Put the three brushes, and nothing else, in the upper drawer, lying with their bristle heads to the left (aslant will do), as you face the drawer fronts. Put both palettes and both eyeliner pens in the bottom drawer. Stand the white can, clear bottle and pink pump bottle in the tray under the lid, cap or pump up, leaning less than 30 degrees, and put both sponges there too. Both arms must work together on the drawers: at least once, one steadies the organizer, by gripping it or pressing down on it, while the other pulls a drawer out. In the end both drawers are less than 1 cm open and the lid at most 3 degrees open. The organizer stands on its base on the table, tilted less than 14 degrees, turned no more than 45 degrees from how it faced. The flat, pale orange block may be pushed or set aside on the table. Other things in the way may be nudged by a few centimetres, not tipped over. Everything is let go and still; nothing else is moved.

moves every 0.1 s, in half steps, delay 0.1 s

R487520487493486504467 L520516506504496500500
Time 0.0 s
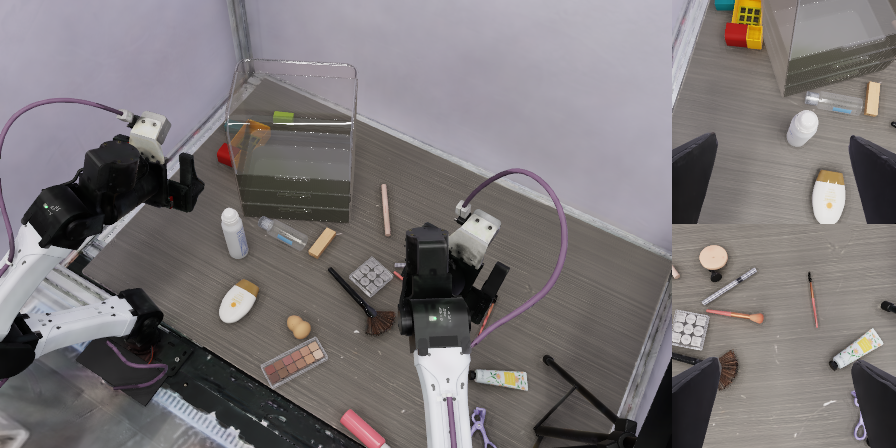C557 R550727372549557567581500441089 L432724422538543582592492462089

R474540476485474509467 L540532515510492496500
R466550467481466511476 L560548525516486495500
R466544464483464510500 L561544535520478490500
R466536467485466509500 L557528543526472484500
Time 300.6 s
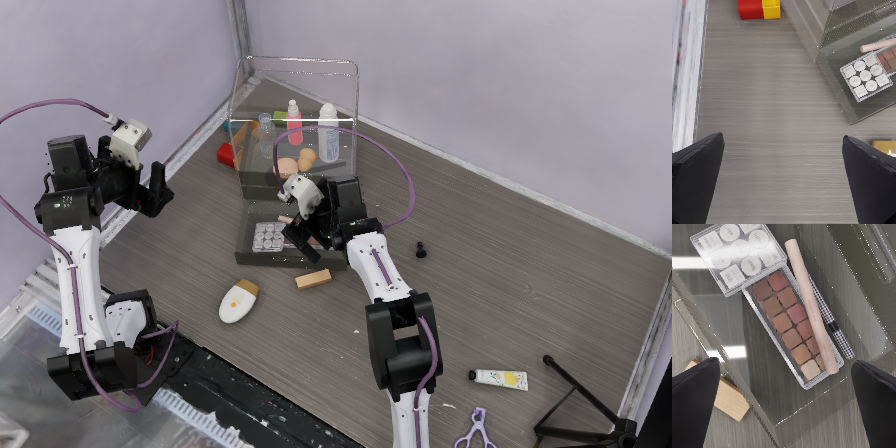C557 R487775424446563557562484577089 L417737427545552573586499448080

R487418471520556537500
R486432473524558535500
R486436478528558534500
R486442485533560534500
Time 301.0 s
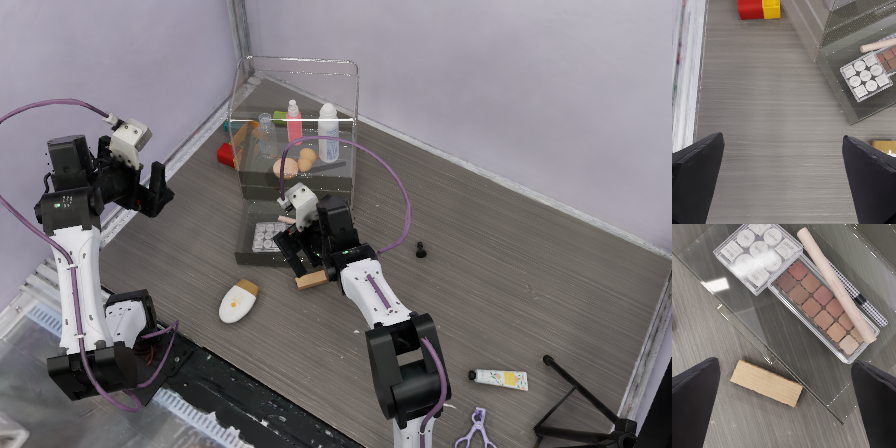C557 R484775415455559567579491560089 L417737427545552573586499448080

R488446488534562533500
R488456496539564533500
R490464499540566532500
R490478506543566528500
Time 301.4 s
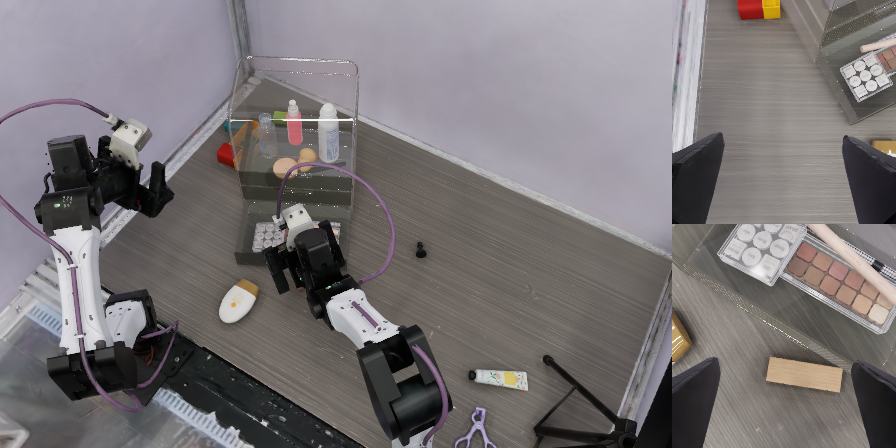C557 R480781409469553579592494539089 L417737427545552573586499448080

R489490513543568528500
R497482523538554524500
R502504522533550520500
R508506521529546517500
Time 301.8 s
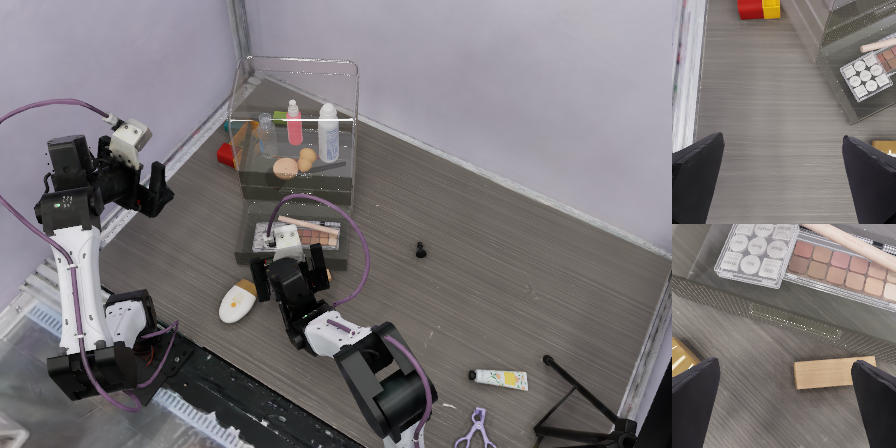C557 R476786408486543589598495518089 L417737427545552573586499448080

R504506518531544516500
R500500512525534515500
R504492514524530513500
R507480519524528513500
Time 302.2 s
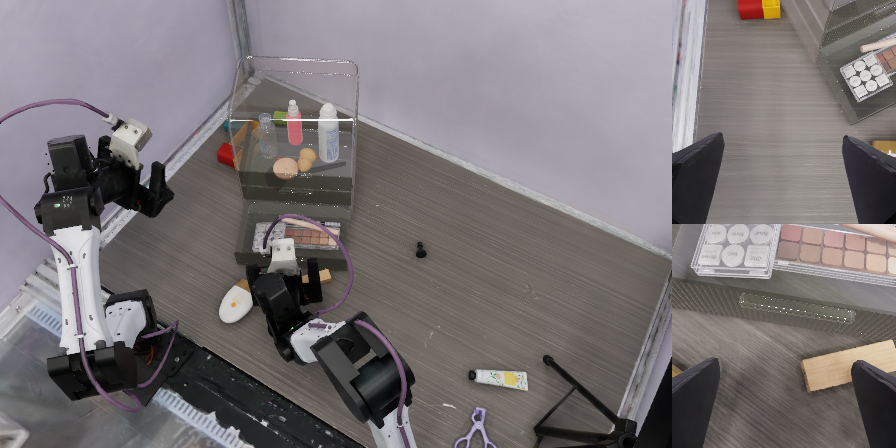C557 R475794409498539592600494505089 L417737427545552573586499448080

R505478520524526513500
R500478519522522513500
R496466521523518514500
R497460525520514514500
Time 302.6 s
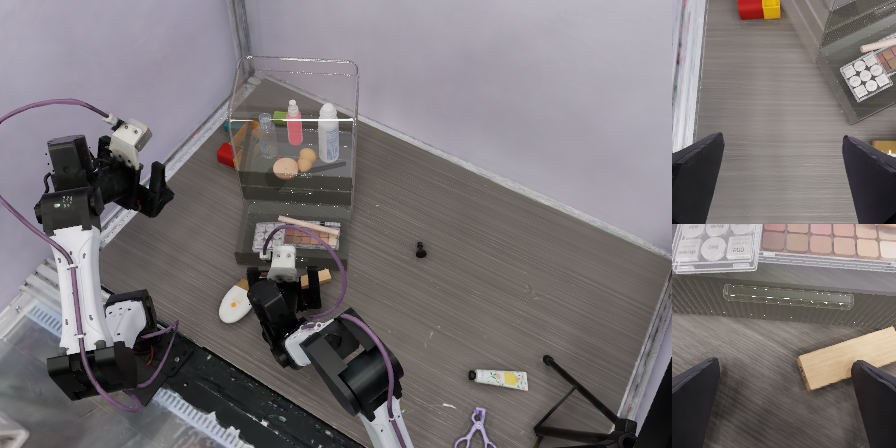C557 R475797409505535593600494497089 L417737427545552573586499448080

R499464529517510513500
R500466531516508514500
R501468532515508512500
R502468527515508512500
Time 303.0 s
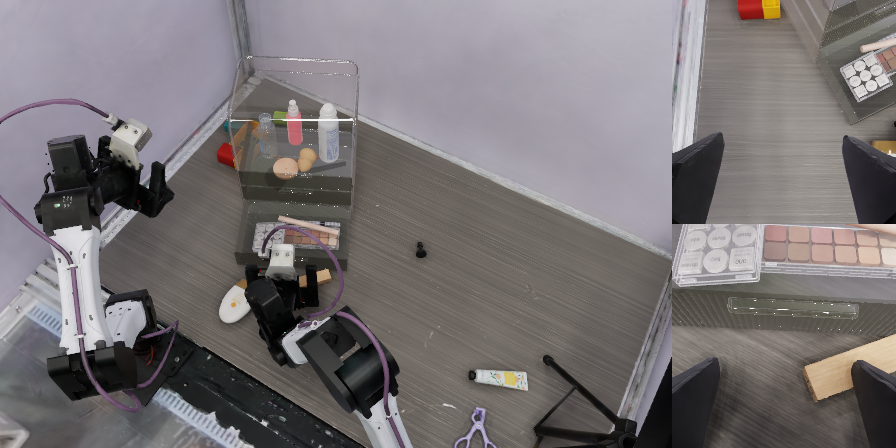C557 R474797411506534594600495496089 L417737427545552573586499448080

R502468522513506511500
R504468518513506511500
R503468517513506511500
R505468516513506511500
R505468516513506511500
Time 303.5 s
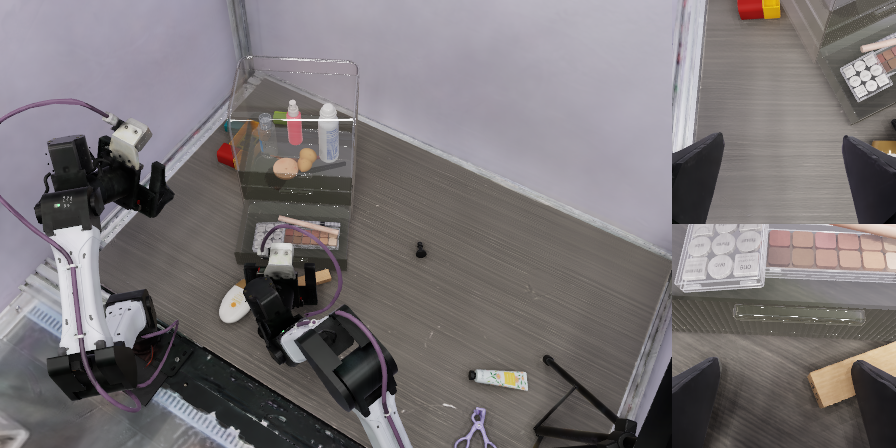C557 R474797412506533594600495495089 L417737427545552573586499448080

R505470516511506510500
R506474513510506508500
R502480508506504506500
R500482504505504504500
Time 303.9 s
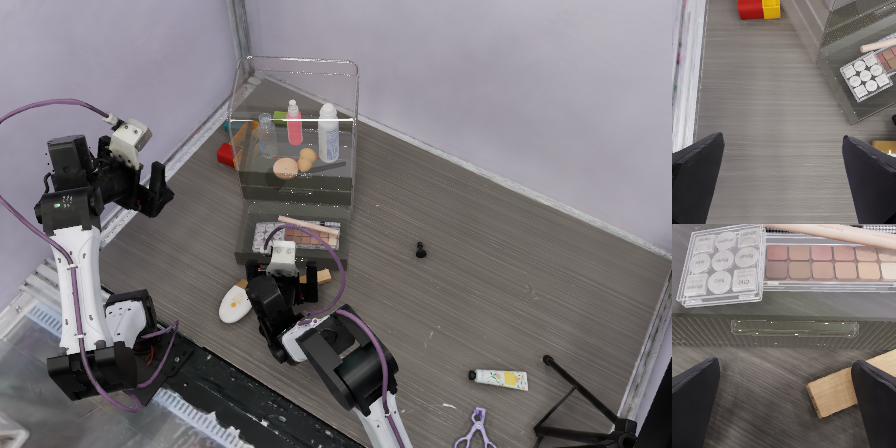C557 R475795414507530595600499493089 L417737427545552573586499448080

R499488503
R499490503
R498492501
R497494499
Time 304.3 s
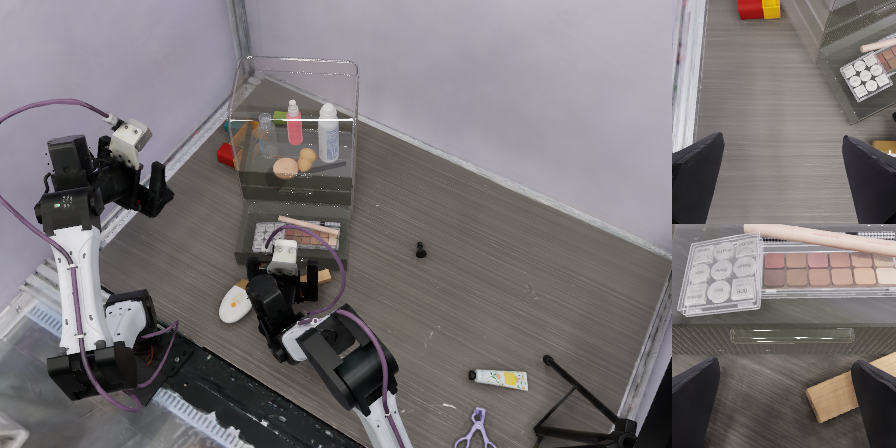C557 R475794414508529595600500492089 L417737427545552573586499448080

R499496498
R499496498
R499496498
R499496498
R499496498
R500496500
R500496500
R500496500
R499496498
R499496498
R502500508
R505506520
R506510529
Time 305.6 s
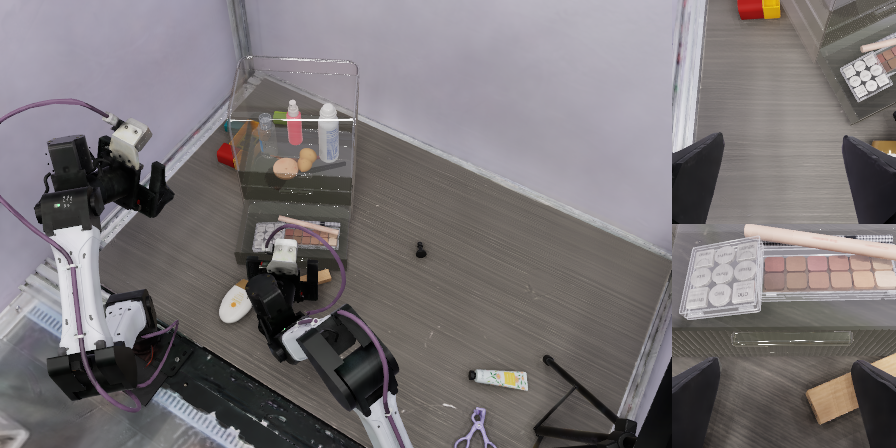C557 R475792415508528596600501492089 L417737427545552573586499448080

R509518537
R509528549498496497500
R506538560494494494500
R506544571493494493500
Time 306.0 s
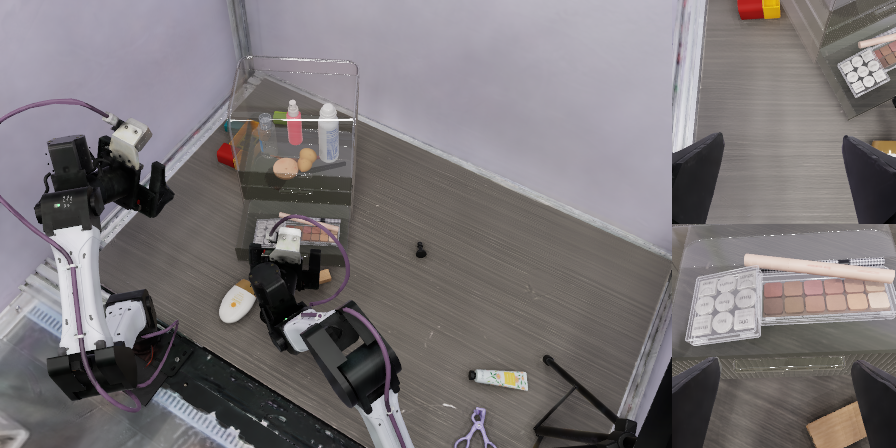C557 R476788422509525596599505490089 L417737427545552573586499448080

R505546574492494491500
R505548574490494492500
R505550574489492490500
R503554571489492490500
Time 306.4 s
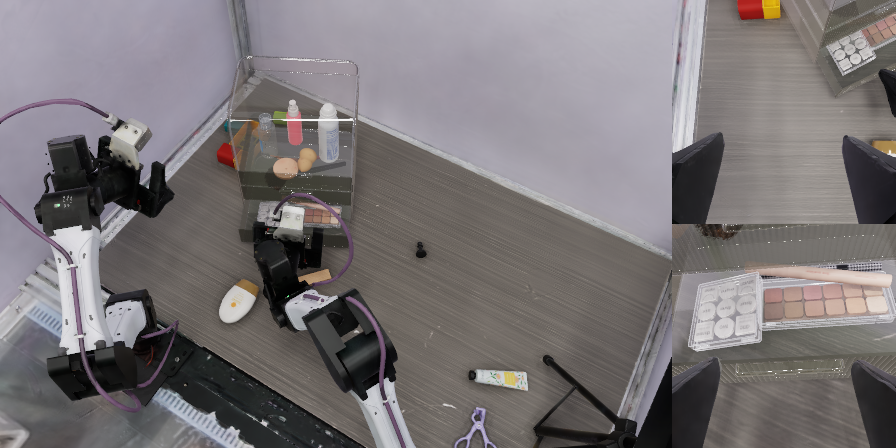C557 R477787435509524597599506489089 L417737427545552573586499448080

R504556563488492488500
R502560546487492489500
R501562537487492489500
R502562529487492489500
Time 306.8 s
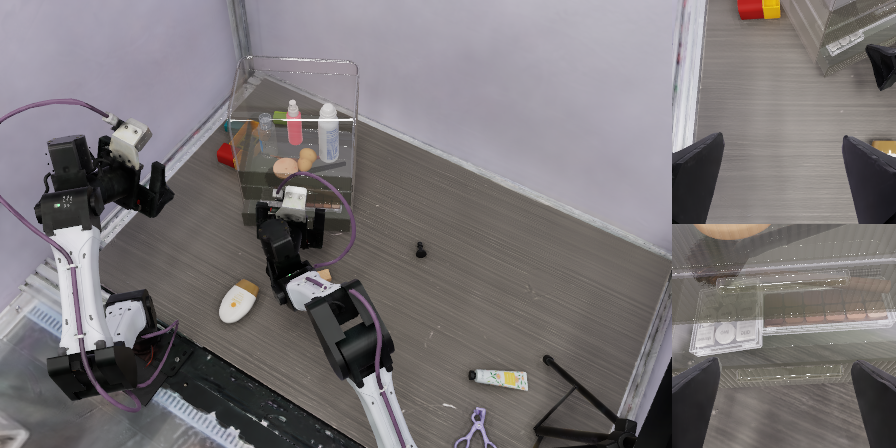C557 R478786444509523597599505489089 L417737427545552573586499448080

R501562528488492491500
R500562516488492491500
R499562514488492491500
R500562512489492490500
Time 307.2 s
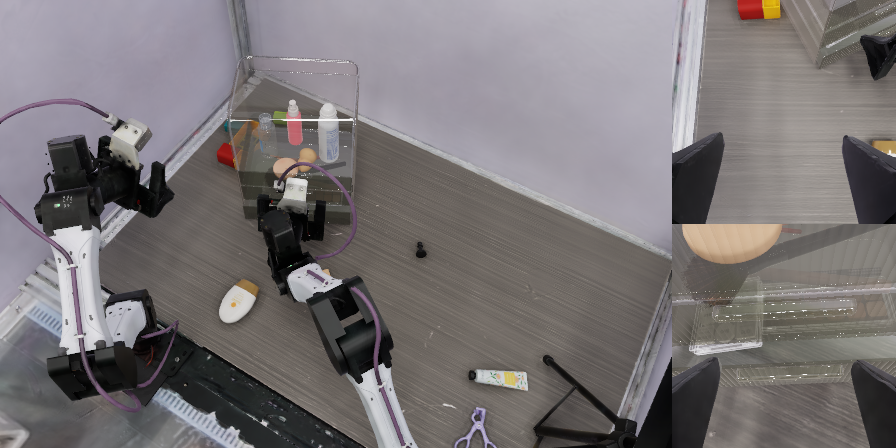C557 R478787448509524597599505490089 L417737427545552573586499448080

R499562514489494490500
R500562516490494492500
R502562518490494492500
R500562516489494493500
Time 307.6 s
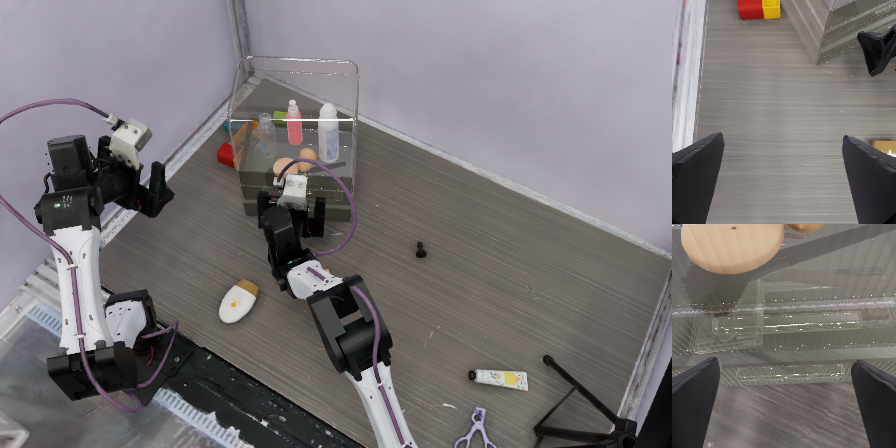C557 R478787450509524597599505490089 L417737427545552573586499448080

R501562509489494493500
R500562504488494491500
R501562502490494492500
R501560502490494492500
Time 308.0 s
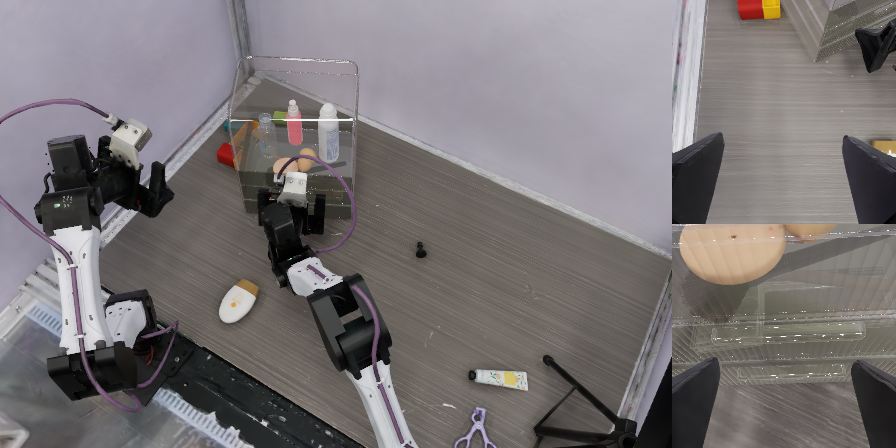C557 R478787451509524597599504490089 L417737427545552573586499448080

R501560502490494492500
R501560502490494492500
R503558501491494494500
R504546500492498495500
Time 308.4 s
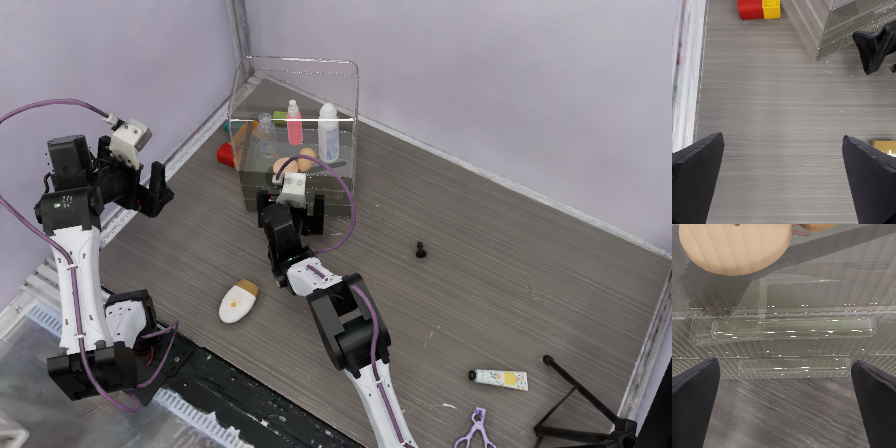C557 R478792451508527596600501492089 L417737427545552573586499448080

R502514499
R495488499
R492480498
R493480500
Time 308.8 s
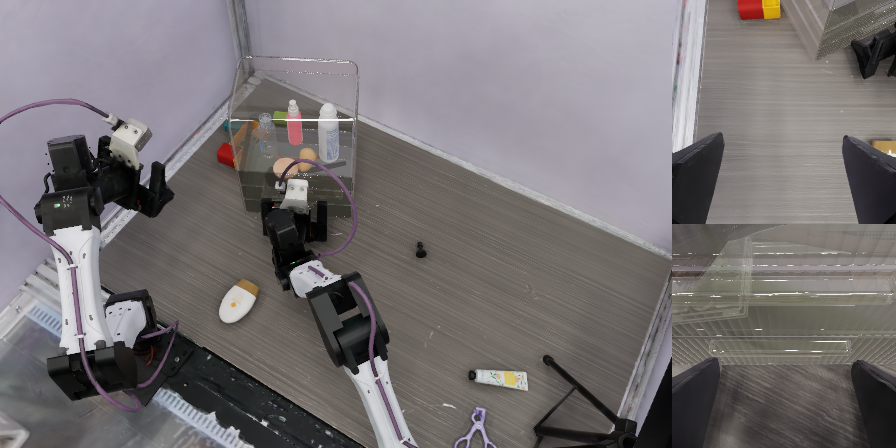C557 R479797451508530595600500492089 L417737427545552573586499448080

R496480500
R498482501
R498482501
R498482501
R498482501
R498484501
R497478483
R495472465
R495452449
R492438441
R490412438
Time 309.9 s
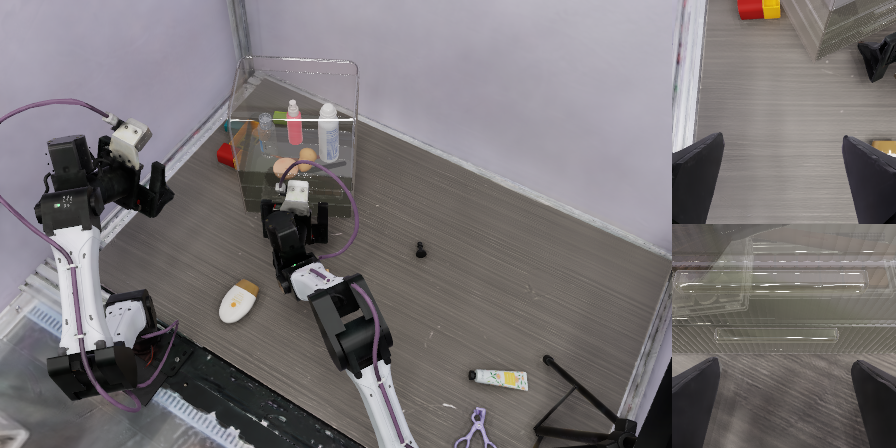C557 R479791446507529595600500493089 L417737427545552573586499448080

R494398436
R500404439
R504420441495504499500
R506460449490504495500
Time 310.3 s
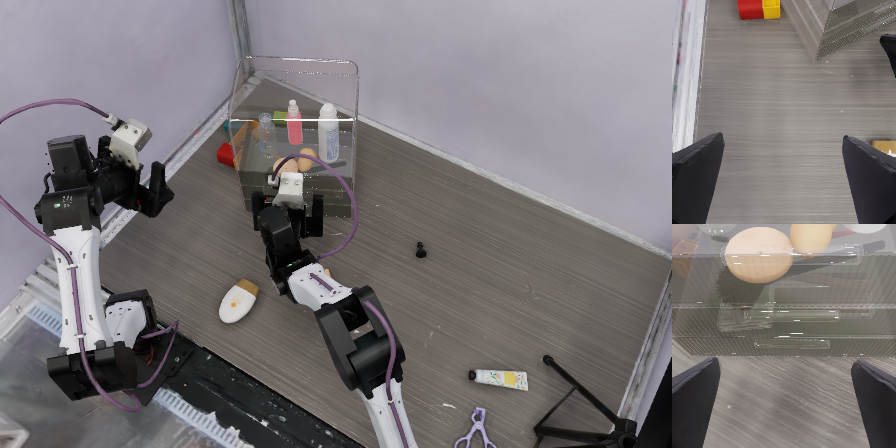C557 R477767439505522597600504494089 L417737427545552573586499448080

R508496455484506493500
R508530467483506492500
R506548475481504493500
R506548482484504493500
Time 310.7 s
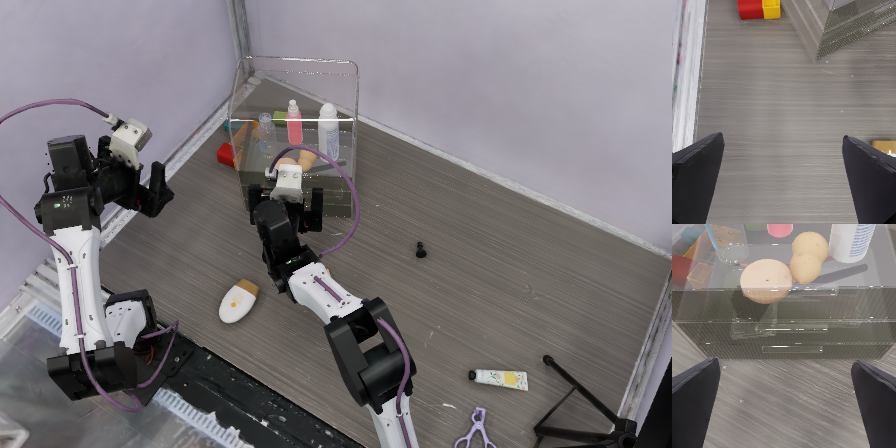C557 R477761436505523597600503494089 L417737427545552573586499448080

R505542485488504496500
R505538485491504496500
R504534488491504496500
R503532489492504495500
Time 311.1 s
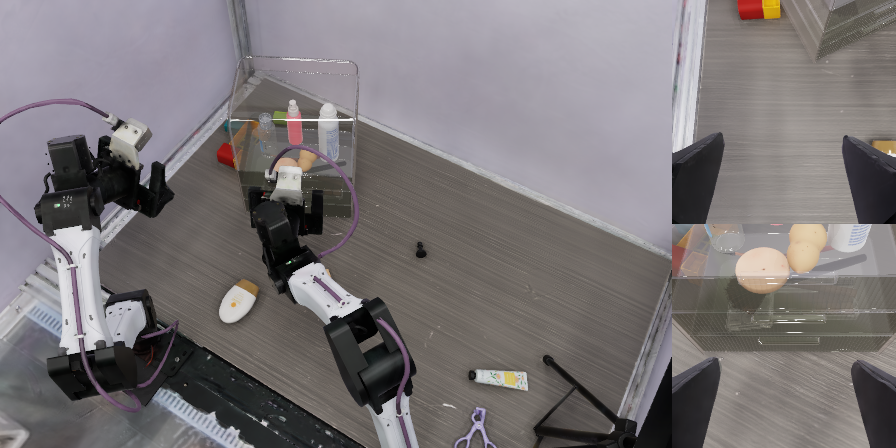C557 R478764435506526596600501493089 L417737427545552573586499448080

R500522493495502499500
R500516496
R502512499
R503508501
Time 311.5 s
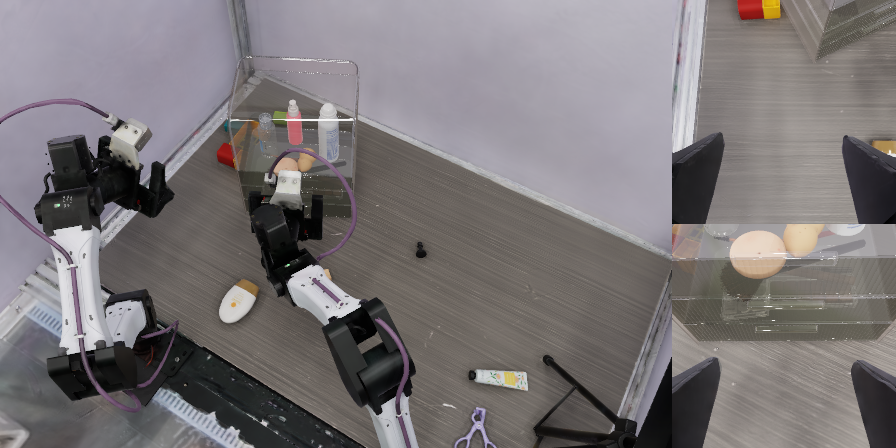C557 R478766434507528596600501492089 L417737427545552573586499448080

R501504502
R501504502
R501504502
R501504502
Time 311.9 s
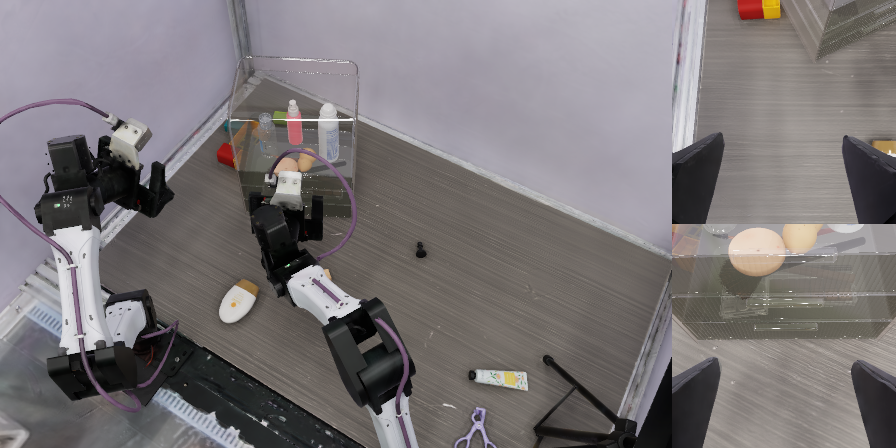C557 R478766434507528596600501492089 L417737427545552573586499448080

R501504502
hold
hold
hold
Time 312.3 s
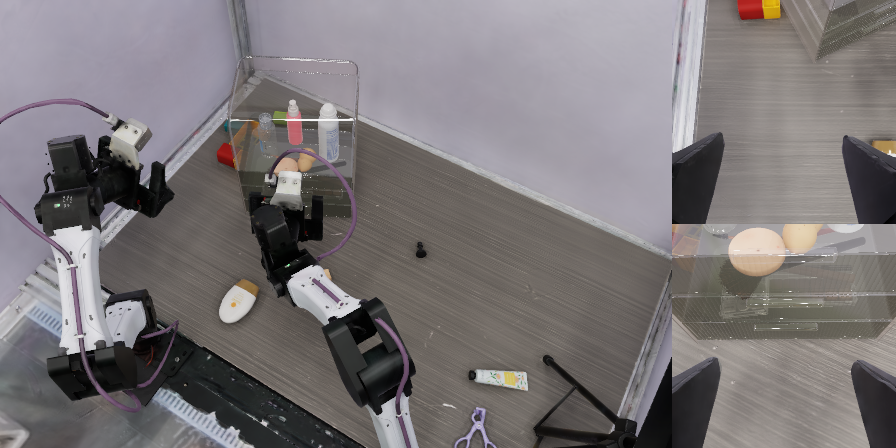C557 R478766433507528596600501492089 L417737427545552573586499448080

hold
hold
hold
hold
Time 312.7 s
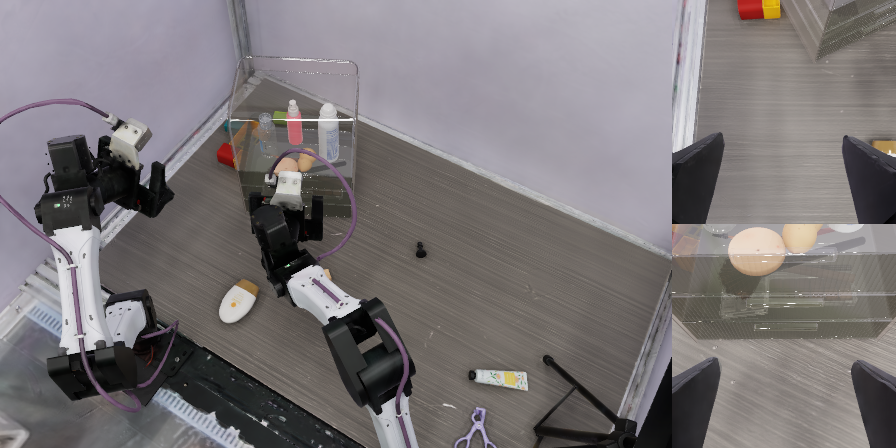C557 R478766433507528596600501492089 L417737427545552573586499448080

done
